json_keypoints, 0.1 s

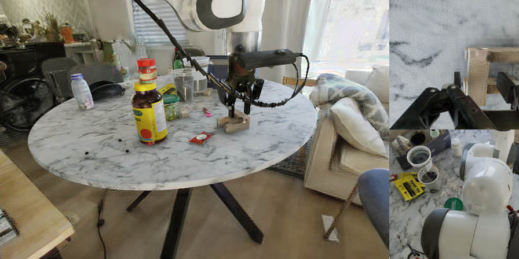R 613 -396 43, 0 1 -100, -86 51 1, 51. Camera 92 -649 280, 69 57 -45, 61 -79 -6
{"arm": {"points": [613.6, -397.2, 162.8, 643.5, -414.5, 42.5, 582.9, -378.2, 43.0]}}

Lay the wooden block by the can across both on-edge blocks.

{"arm": {"points": [611.7, -383.0, 193.7, 639.1, -404.9, 73.7, 582.2, -363.4, 73.8]}}
